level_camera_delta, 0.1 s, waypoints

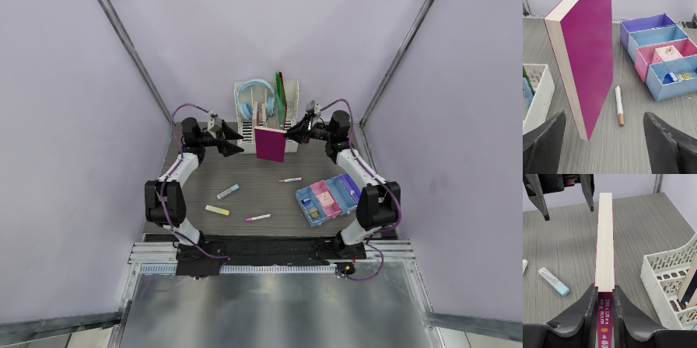R 82 631 555, -97 -2 24, 23 4 97, 12. L -104 670 540, 100 0 6, 6 -2 -100, 60. Camera 966, -3 86 50, 100 3 0

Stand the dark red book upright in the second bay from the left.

R495496496502483501488 L500501500499501501501
